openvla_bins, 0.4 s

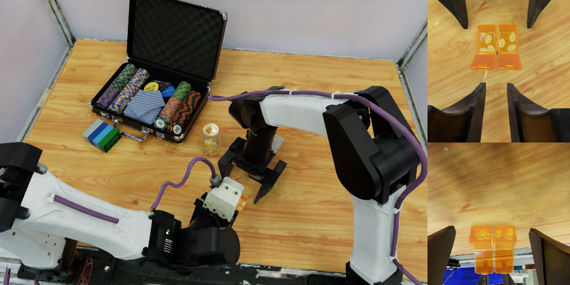R 70 113 764, -11 71 70, 84 44 -31, 85. L 15 170 689, 43 -29 85, 85 45 -28, 25. Camera 719, 0 -55 -84

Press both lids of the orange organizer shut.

128 128 128 128 128 128 252 129 128 127 128 129 128 72
